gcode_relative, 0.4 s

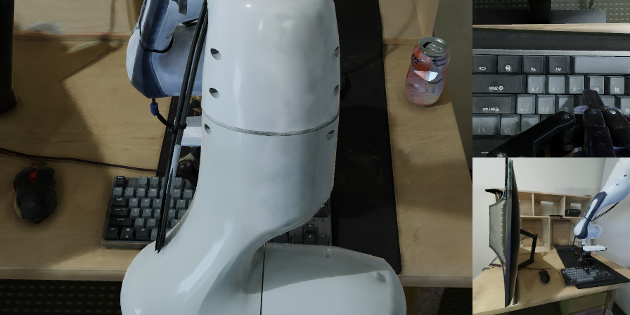R 394 71 53, -36 0 -93, 1 100 0, 0. Camera -409 3 985, 70 4 -71, 5 -100 0

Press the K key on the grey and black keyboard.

G91 G1 X0.1 Y-0.2 Z-12.3 A0.0 B0.0 C-0.1 S0.0
